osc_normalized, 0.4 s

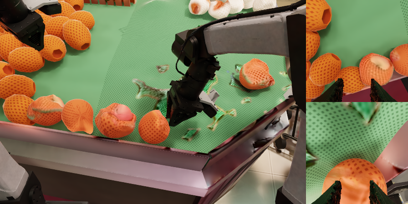R 245 -34 56, -29 40 -87, -95 -21 23, 32. L 362 316 223, 17 2 -99, -59 -80 -12, 32. Camera -84 -8 559, 61 4 -79, 3 -100 -3

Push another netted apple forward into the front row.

[0.000, 0.086, 0.054, -0.001, -0.002, 0.001, 0.33, 0.000, 0.000, 0.000, 0.000, 0.000, 0.000, 0.32]
